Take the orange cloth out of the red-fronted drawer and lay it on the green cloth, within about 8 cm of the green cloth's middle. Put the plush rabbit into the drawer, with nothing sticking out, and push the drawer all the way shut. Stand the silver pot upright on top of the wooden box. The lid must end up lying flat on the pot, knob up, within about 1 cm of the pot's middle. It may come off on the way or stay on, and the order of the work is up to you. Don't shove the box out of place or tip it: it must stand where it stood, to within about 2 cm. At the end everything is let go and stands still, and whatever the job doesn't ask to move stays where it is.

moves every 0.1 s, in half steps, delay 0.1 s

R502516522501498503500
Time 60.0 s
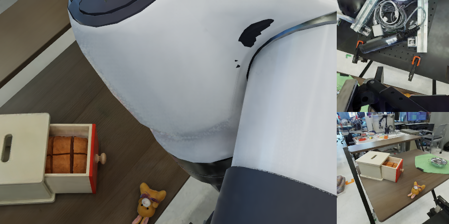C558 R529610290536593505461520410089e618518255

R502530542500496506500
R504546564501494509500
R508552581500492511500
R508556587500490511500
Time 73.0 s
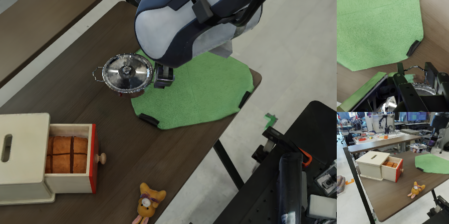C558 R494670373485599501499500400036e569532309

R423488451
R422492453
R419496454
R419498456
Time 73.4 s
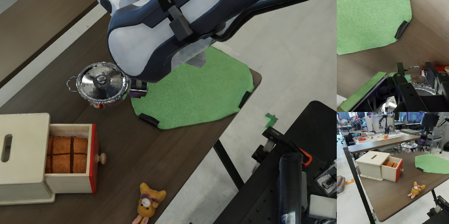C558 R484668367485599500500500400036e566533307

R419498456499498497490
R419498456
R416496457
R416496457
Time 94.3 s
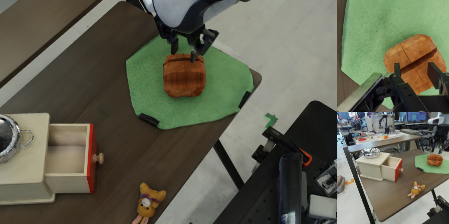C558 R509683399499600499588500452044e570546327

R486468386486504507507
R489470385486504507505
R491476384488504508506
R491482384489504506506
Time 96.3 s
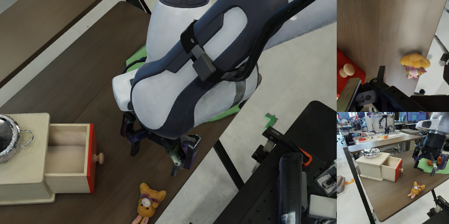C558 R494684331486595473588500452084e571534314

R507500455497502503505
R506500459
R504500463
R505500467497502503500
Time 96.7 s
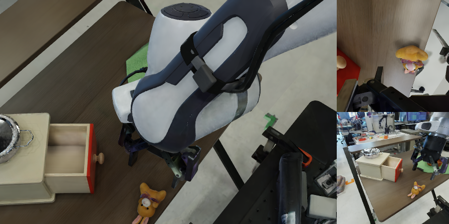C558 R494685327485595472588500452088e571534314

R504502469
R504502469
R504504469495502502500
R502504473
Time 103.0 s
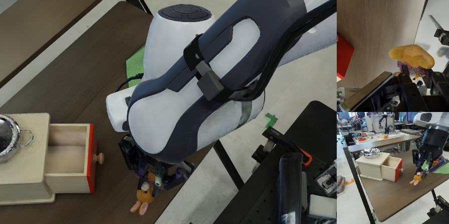C558 R493678318484594470588500452025e574529308

R496504500
R496504500
R496504500
R496504500
R496504500
R495502502
R495502502
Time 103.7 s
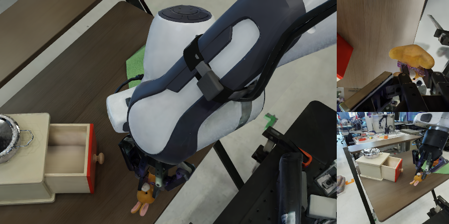C558 R493678318484594470588499452025e574529309

R496500505
R497500503
hold
hold
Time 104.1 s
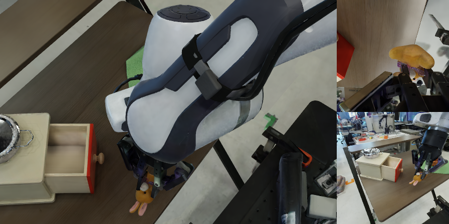C558 R492678318484594469588500452025e573530309

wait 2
R487488510508514497490
R470474520514528493490
R456464528520542489490
R449454529524548484490
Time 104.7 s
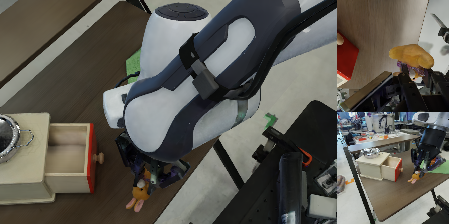C558 R489677321483595473583499444025e572530307

R449450531525550482490
R448450533525552480490
R446454536524554479490
R446458536520554478490
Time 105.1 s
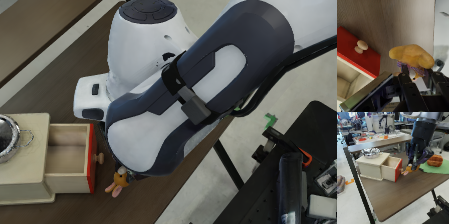C558 R482673325486598486570500428025e568529302

R445462538516554476490
R443468539516554476490
R440478540515554474490
R436488541513554473490
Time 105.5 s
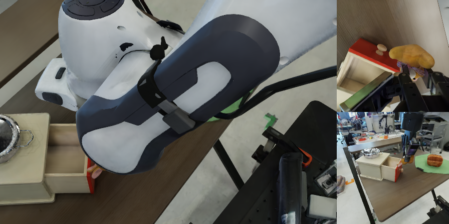C558 R474667330494600496550499413024e564529298

R437496539511554472490
R439500538511554472490
R439504538511550474490
R439506538510546476490
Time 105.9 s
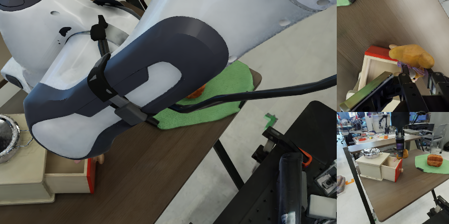C558 R466664335508600499524497403024e555535298

R444520536510536480490
R449532531509530484490
R456542523507520488490
R462546515507514492490
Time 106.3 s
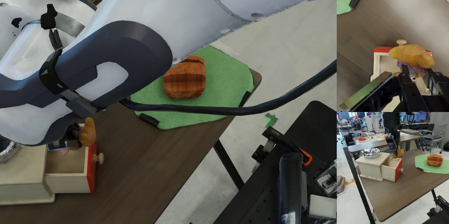C558 R460667338514599499511497401025e548542300

R461544510507510494490
R461540506509506495490
R463538506508506501490
R465540505508506507490
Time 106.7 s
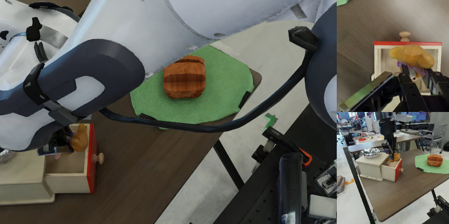C558 R455674339515599498508497400024e543549302

R474542506507506520490
R478546506505506530490
R488548502501506539490
R499548497500506543490
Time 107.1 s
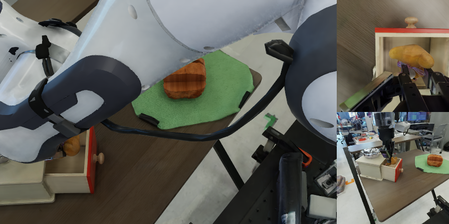C558 R449681341503600500507500400025e542552304

R506546491497502540490
R510540487497502533490
R507522483497500523490
R503508482498500514490
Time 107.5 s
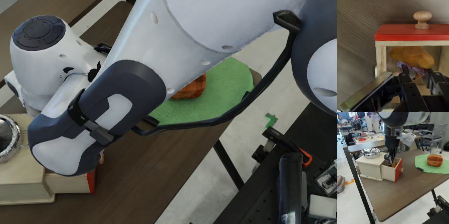C558 R450689342488599500506500400024e544552307

R499498482499500508490
R496492483
R497492486498500504514
R499492487498500504513
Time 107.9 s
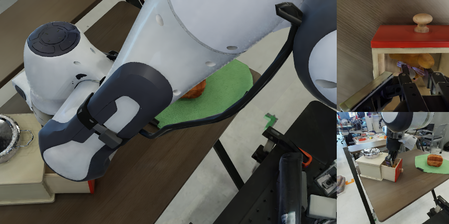C558 R450690341484599499506500400024e544552308

R502492490498500504513
R505492493499500502506
R506492496
R505492498
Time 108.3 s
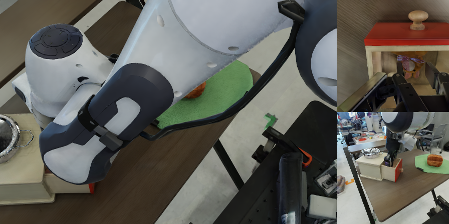C558 R450690340483599499506500400038e544552308

R503494499
hold
hold
hold
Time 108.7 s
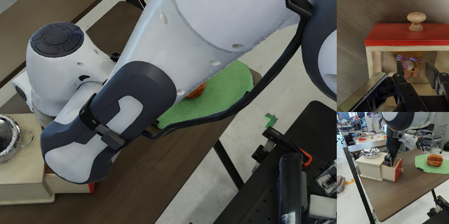C558 R450689339483598499506500400038e545550308

hold
R504480502
R508458501
R517434500
R526416500
R534412497
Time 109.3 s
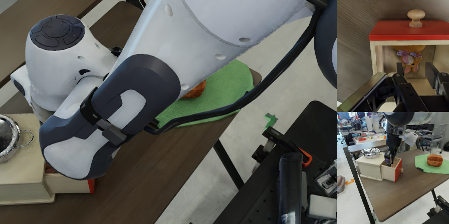C558 R450682340481598499505501400038e548547307

R538414496
R533442494
R526468494
R517490494
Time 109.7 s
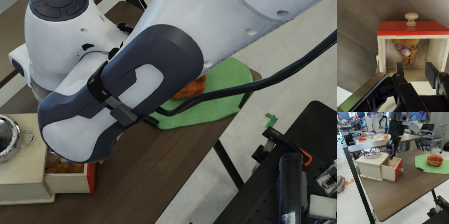C558 R453672340481598500505501400038e553541305

R510500496
R506502496
R504500500
hold
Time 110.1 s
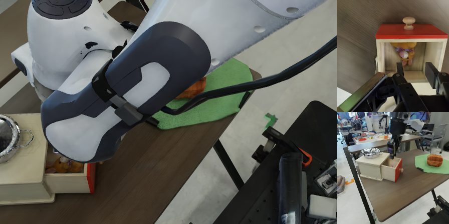C558 R455672340482598499506500400038e554539304

hold
hold
R497498501
R496498500
